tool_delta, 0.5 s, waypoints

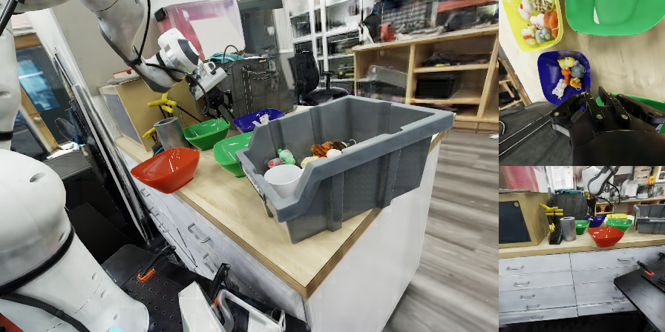R -136 238 885, 35 93 12, -88 37 -29, 26. Camera 357, -11 46 88, 97 22 0

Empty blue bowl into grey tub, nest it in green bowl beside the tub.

R498495500501499498499
